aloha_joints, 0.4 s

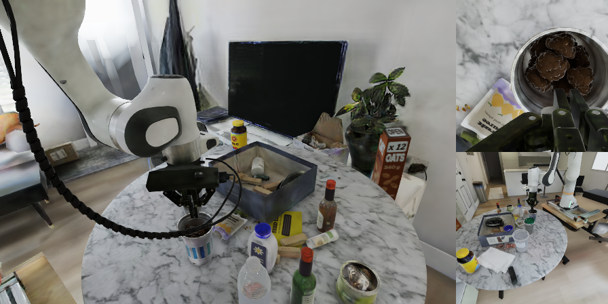R joints -46 5 41 -151 -8 159 -36, 431 -20 157, 3 0 -100, -62 78 -1, 8. Camera 136 -418 574, 66 59 -46, 64 -77 -7
[-0.796, 0.092, 0.719, -2.641, -0.146, 2.766, -0.629, 0.09]

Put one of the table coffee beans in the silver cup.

[-0.811, 0.091, 0.723, -2.634, -0.134, 2.729, -0.668, 0.00]
